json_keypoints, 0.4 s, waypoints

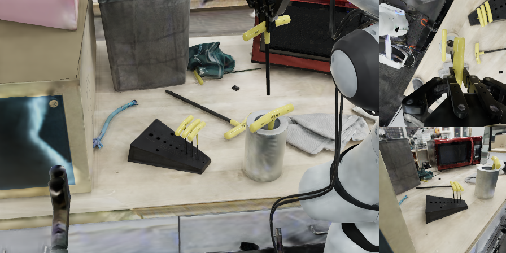R 380 113 407, -9 -10 -99, 87 48 -13, 19. Camera -706 421 996, 78 -10 -61, -13 -99 0
{"arm": {"points": [390.5, 125.1, 526.0, 362.8, 103.5, 409.6, 397.0, 122.3, 404.6]}}

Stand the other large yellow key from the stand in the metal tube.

{"arm": {"points": [388.5, 126.8, 367.0, 370.3, 111.3, 249.0, 387.7, 120.9, 246.7]}}
